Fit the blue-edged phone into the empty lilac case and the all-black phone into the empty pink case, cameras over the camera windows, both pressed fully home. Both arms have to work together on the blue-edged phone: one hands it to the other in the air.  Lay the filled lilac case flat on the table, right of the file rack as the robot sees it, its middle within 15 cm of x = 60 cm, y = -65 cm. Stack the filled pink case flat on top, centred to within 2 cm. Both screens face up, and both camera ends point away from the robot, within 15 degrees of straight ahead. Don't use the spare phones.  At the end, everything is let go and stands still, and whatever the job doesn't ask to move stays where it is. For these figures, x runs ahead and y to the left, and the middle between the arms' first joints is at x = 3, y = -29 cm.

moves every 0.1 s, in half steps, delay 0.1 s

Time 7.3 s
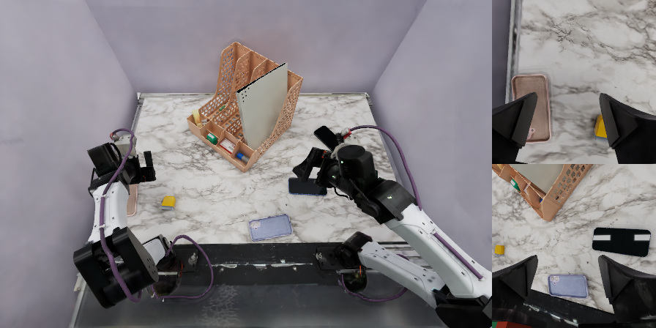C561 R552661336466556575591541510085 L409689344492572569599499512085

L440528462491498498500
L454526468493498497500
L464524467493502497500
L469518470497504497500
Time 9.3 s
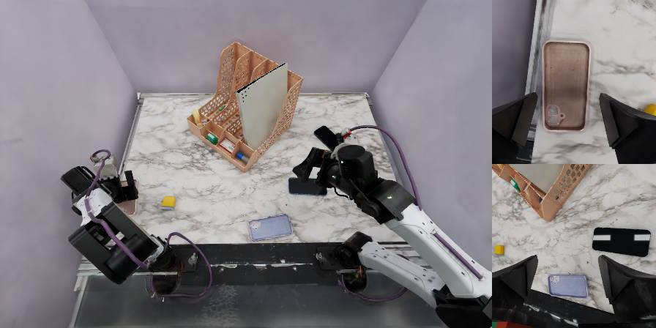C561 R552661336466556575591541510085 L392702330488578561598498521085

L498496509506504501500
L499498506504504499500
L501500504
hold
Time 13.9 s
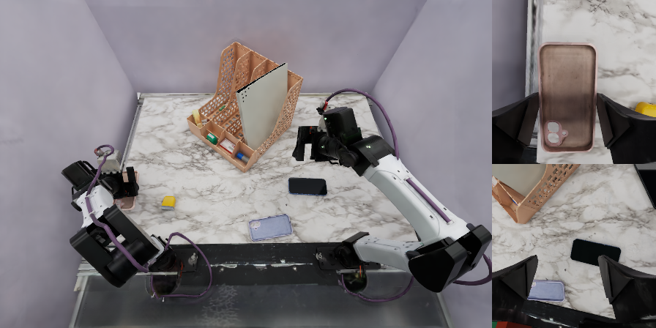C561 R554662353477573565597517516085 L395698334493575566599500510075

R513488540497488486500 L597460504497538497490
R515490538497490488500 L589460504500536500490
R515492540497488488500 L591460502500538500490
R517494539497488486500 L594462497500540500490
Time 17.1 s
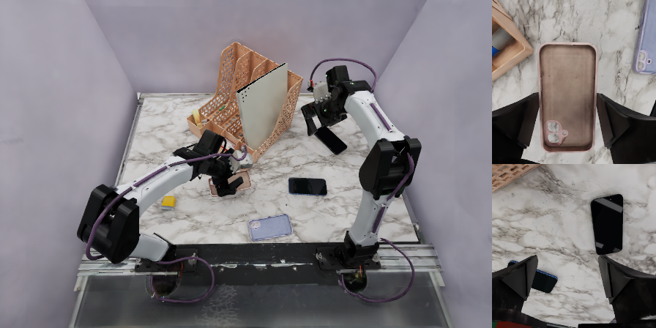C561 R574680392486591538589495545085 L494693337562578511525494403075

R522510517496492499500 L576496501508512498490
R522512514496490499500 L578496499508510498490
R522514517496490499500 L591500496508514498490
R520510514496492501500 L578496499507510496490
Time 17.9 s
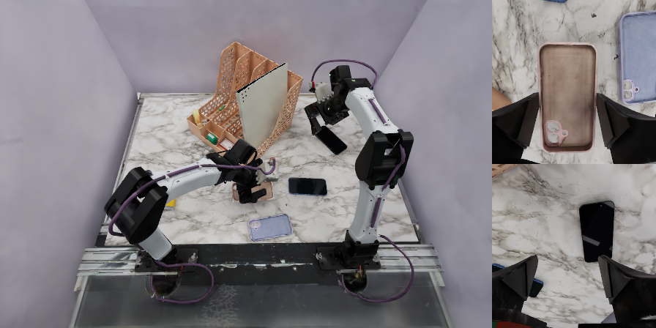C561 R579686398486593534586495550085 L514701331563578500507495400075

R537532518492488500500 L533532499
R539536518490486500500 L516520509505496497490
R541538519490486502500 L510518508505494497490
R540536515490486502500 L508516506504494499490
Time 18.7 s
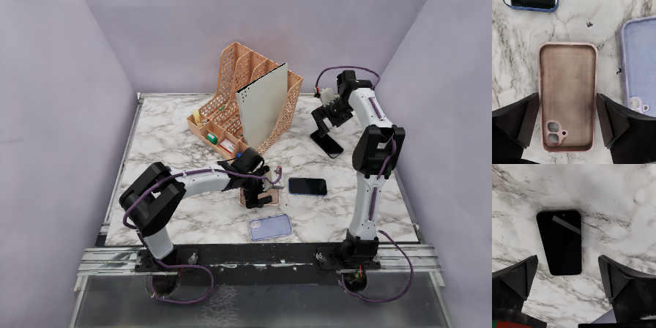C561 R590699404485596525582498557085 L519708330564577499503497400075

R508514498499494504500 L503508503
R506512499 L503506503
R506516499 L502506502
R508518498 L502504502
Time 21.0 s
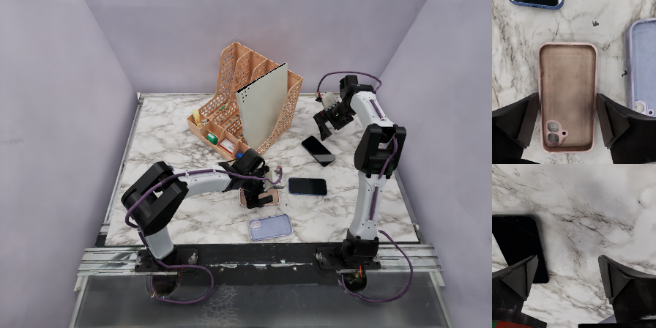C561 R592703404482595524580500560085 L519710331563577502506498400075

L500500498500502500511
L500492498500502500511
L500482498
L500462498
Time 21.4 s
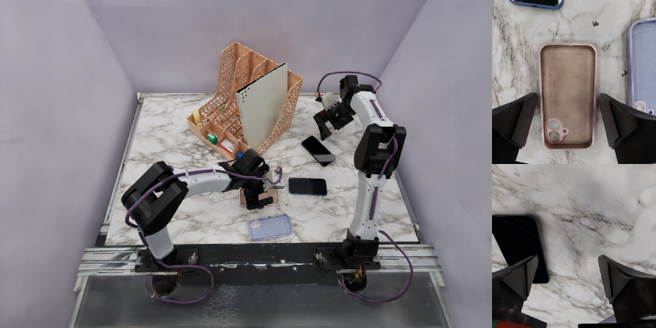C561 R592703404482595524580500560085 L519710331563577502506498400084

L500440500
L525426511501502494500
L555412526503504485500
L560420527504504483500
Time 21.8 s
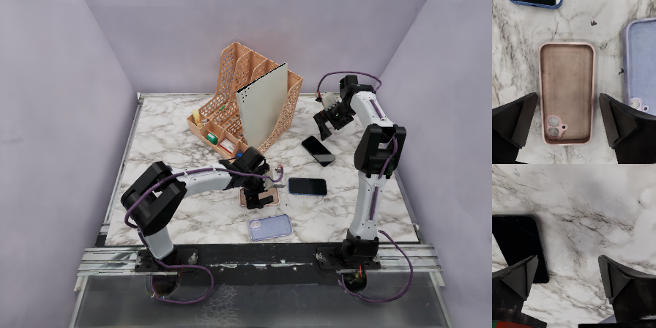C561 R592703404482595524580500560085 L520707332563578501506497400084

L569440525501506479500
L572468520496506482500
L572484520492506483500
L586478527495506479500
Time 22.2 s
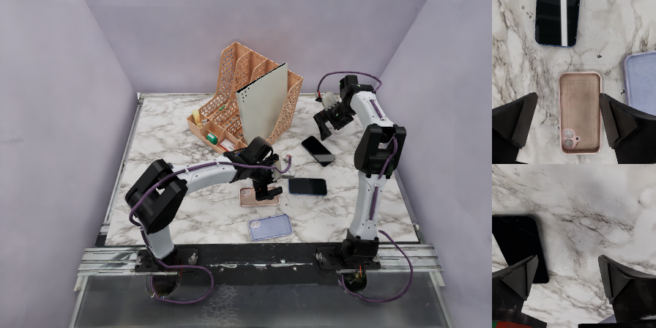C561 R592703404482595524580500560085 L529700337569573501503499400084

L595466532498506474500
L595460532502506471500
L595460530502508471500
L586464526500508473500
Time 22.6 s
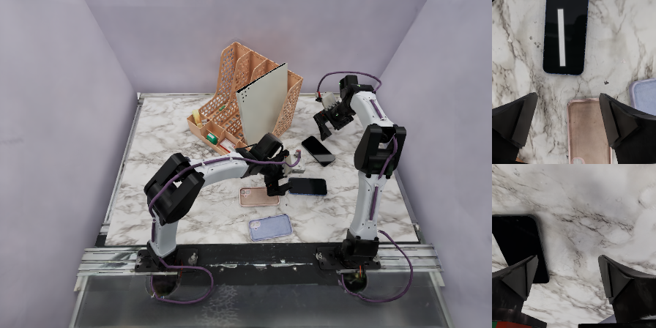C561 R592703404482595524580500560085 L540700341574567498500497400084

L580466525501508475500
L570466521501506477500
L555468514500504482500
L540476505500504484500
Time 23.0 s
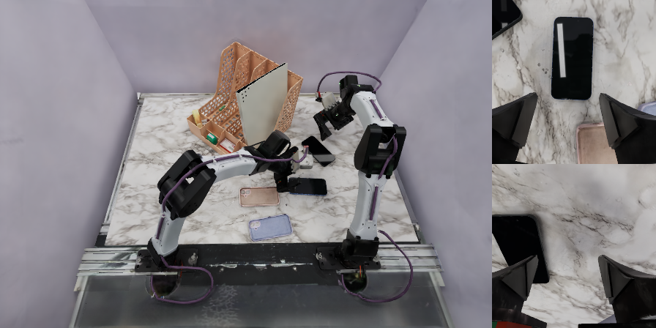C561 R592703404482595524580500560085 L549700344579561496497497400084

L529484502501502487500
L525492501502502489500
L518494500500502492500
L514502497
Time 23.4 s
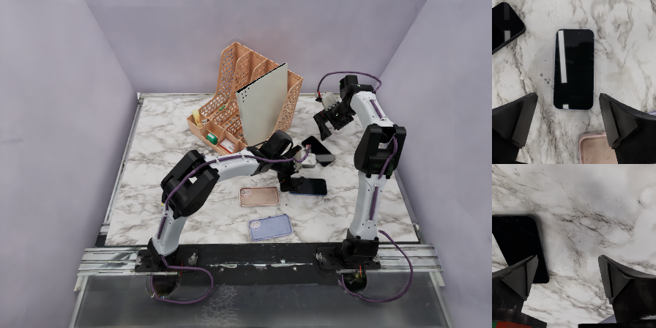C561 R592703404482595524580500560085 L553699345582557496496498400084

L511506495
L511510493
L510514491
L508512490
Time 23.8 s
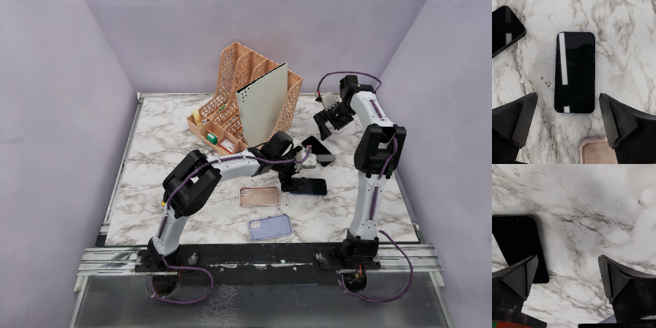C561 R592703404482595524580500560085 L554700345583556496496499400084

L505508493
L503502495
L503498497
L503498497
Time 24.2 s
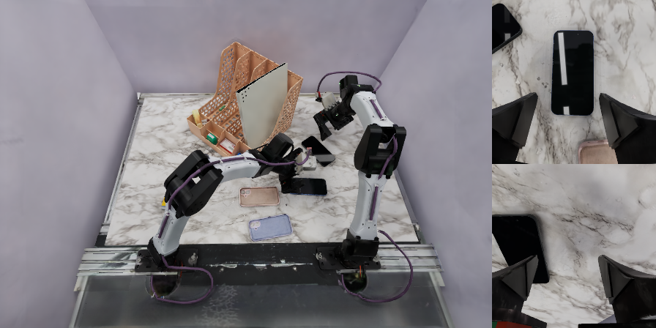C561 R592703404482595524580500560085 L554702344583556496496499400084

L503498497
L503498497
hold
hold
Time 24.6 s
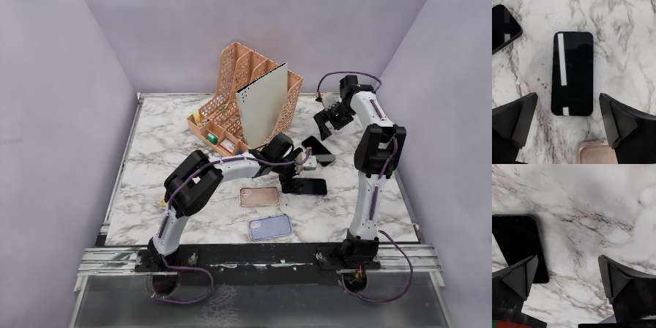C561 R592703404482595524580500560085 L555701344583556496496498400084

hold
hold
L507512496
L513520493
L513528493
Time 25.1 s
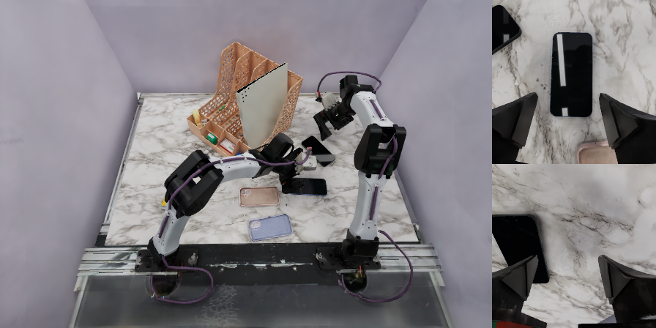C561 R592703404482595524580500560085 L555702343583555495496497400084

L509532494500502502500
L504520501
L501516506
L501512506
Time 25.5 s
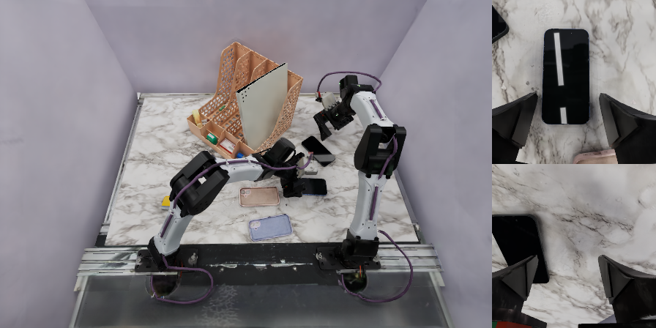C561 R592703404482595524580500560085 L557707342582556493494496400084

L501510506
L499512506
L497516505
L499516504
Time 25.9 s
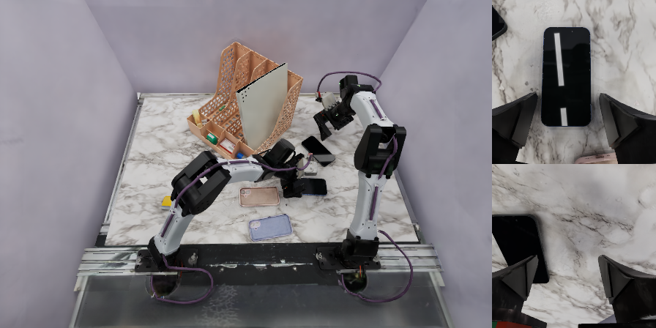C561 R592703404482595524580500560085 L557708342583556493494496400084

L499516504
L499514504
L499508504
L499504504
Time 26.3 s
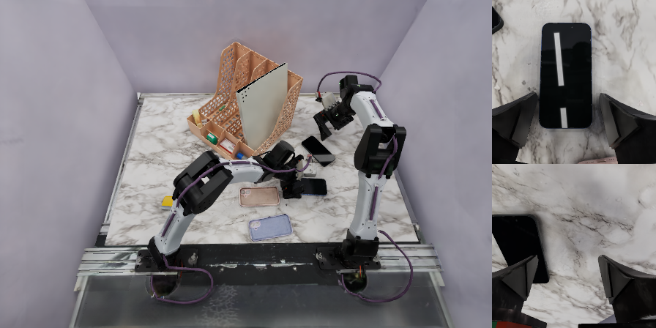C561 R592703404482595524580500560085 L557711342583556493494496400084

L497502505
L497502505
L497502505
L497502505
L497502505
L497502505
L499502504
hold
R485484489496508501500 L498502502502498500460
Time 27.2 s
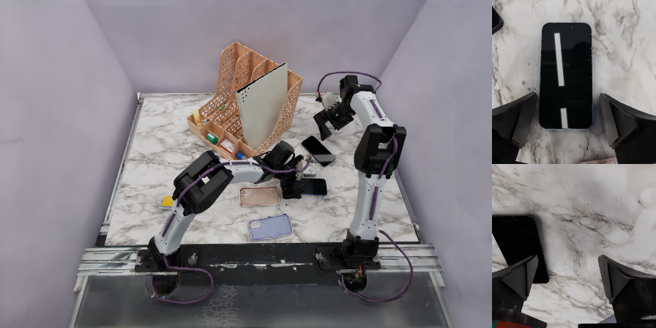C561 R592703404482595524580500560085 L557711342583556493494496400084

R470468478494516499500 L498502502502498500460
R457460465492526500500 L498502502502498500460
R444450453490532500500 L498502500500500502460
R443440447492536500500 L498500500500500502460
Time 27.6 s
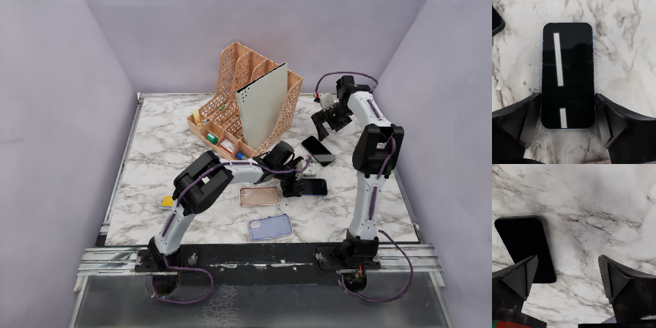C561 R589704401484596521584501555085 L557711342583555494494497400071

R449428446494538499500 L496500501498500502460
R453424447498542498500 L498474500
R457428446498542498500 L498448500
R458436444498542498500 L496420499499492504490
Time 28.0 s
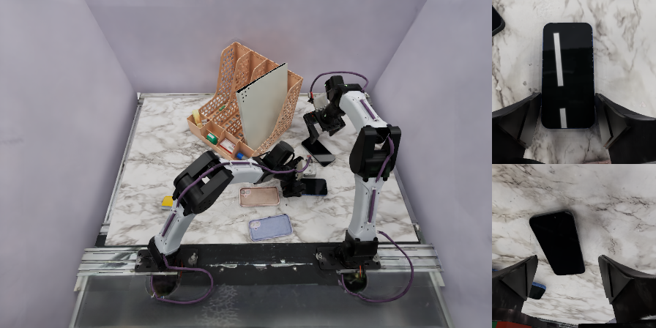C561 R580699394488598518591504542085 L557711342583555494494497400071

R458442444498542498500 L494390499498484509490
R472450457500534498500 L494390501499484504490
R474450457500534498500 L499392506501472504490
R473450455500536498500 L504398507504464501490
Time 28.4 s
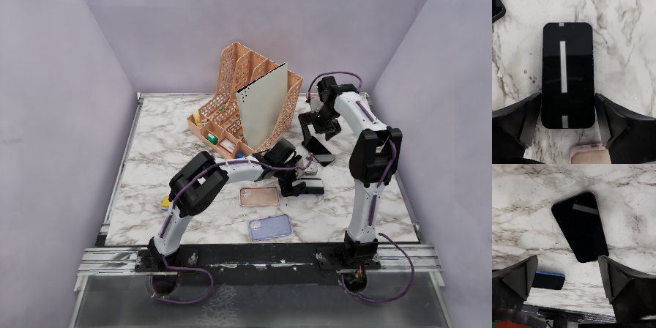C561 R573695387491598517596504527085 L553708342578563497501494400072

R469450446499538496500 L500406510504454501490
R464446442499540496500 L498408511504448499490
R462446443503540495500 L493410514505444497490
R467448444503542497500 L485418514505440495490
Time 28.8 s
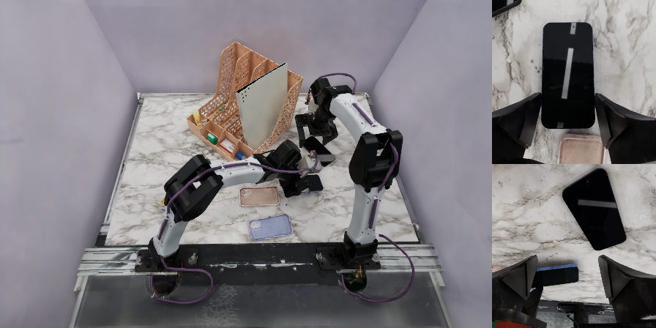C561 R568692380496599516599502513085 L552704341572569511519496402072

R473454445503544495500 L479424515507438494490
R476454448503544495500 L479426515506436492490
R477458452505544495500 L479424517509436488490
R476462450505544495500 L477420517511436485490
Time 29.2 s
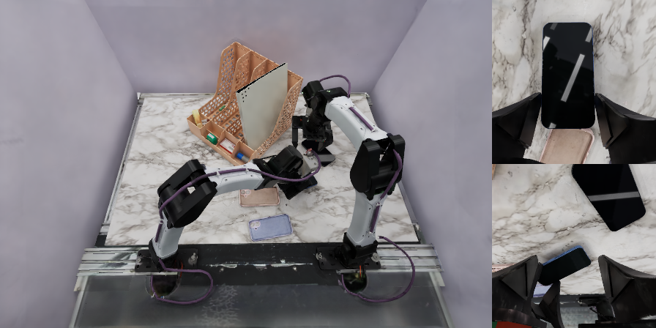C561 R562689373500599516600501496085 L548702341562573529543499410072

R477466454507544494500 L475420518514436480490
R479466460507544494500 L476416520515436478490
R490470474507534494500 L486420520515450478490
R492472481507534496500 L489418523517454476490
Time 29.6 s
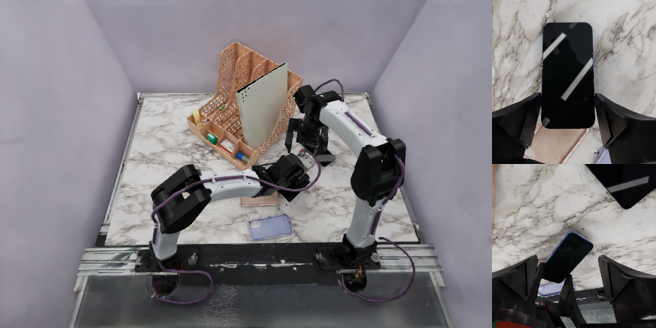C561 R557687367504599516598499479085 L542701340551573546565503424072

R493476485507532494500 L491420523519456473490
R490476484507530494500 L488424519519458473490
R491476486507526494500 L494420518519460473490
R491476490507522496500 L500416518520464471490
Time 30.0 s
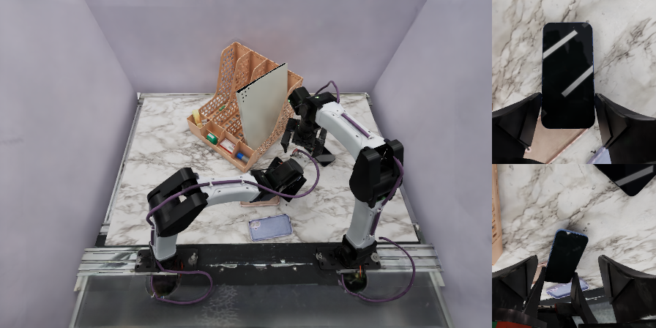C561 R554687365508598517594498467085 L538701340542571557576506436072

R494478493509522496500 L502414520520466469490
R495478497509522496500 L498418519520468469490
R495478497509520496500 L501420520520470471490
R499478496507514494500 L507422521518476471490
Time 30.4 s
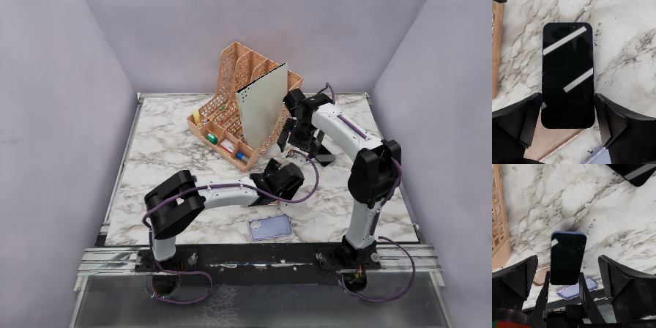C561 R551687365509598518592499460085 L536700340537568563583507444072

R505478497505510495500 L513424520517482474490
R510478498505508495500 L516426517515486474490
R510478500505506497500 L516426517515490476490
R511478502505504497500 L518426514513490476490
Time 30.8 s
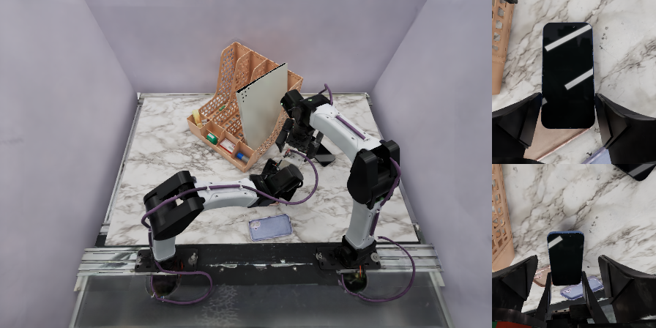C561 R550687364510598518590499456085 L535699341534566567586507450072

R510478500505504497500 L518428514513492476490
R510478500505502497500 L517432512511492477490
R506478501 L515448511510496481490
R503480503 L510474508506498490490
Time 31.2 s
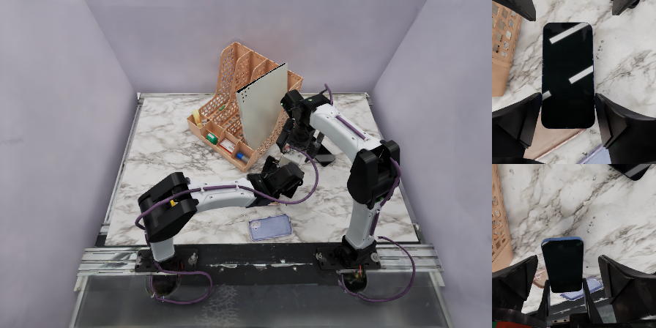C561 R551686364513597518589497455085 L536692342537560571588502453072

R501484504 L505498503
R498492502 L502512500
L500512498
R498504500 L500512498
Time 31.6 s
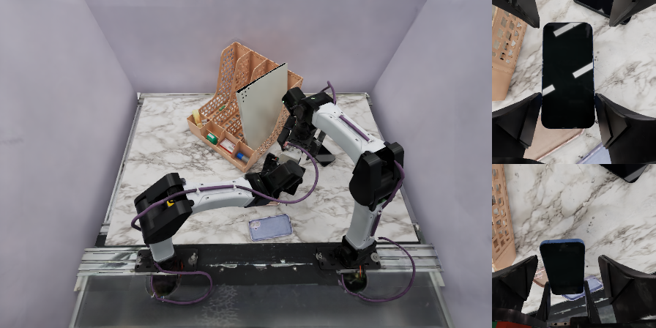C561 R551683364512597521589498454085 L537688343538556573589500454072

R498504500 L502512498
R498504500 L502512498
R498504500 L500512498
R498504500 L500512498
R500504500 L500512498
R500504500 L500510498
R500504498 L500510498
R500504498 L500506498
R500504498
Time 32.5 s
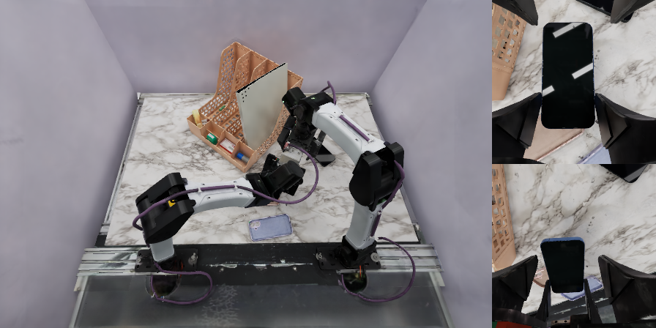C561 R551683364513597521589498454085 L537690343538557573589500454072

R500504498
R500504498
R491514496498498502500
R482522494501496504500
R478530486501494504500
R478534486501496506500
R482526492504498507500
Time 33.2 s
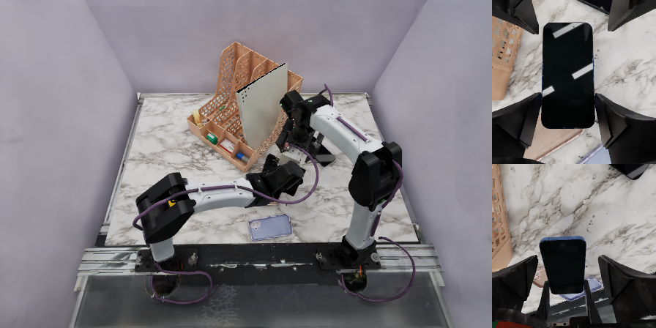C561 R550686362513597519590497456085 L537690343538557573588500453072

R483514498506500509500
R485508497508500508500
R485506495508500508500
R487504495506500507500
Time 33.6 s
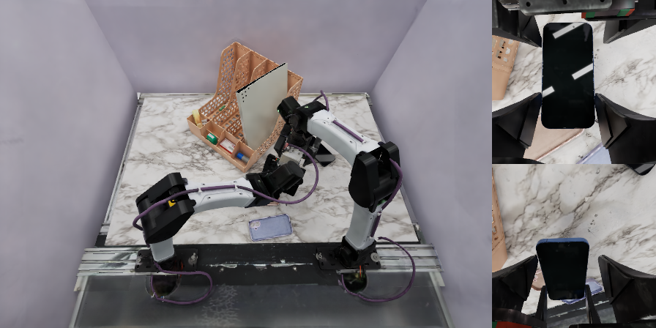C561 R549690361513597519590497457085 L537690343538557572588500453072

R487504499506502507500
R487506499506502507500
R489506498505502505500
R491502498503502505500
